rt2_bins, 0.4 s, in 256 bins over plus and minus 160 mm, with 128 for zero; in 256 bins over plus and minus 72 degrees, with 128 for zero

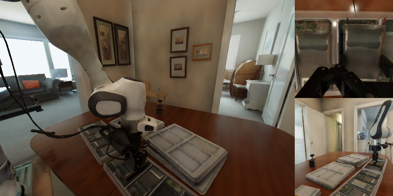R 387 -161 45, -5 4 -100, -6 100 5, 61. Camera 181 -494 438, 64 72 -29, 74 -67 -2

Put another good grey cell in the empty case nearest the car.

0 128 128 128 128 128 128 129
